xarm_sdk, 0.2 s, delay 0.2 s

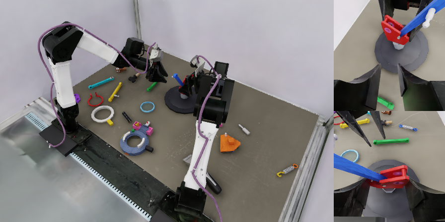R 459 17 100, 0 97 -26, 100 0 0, 70. L 429 112 122, 51 -79 -35, -86 -47 -19, 35. Camera -230 -399 776, 54 42 -73, 60 -80 -1
right.set_servo_cartesian([458.6, 16.6, 99.7, -179.3, -75.1, 89.1])
right.set_gripper_position(685)
left.set_servo_cartesian([428.6, 111.7, 121.9, -151.8, -66.4, -87.6])
left.set_gripper_position(343)

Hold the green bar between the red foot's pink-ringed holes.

right.set_servo_cartesian([458.4, 16.5, 99.7, -179.5, -75.1, 89.4])
right.set_gripper_position(284)
left.set_servo_cartesian([440.5, 137.9, 105.3, -176.1, -57.7, -47.8])
left.set_gripper_position(346)
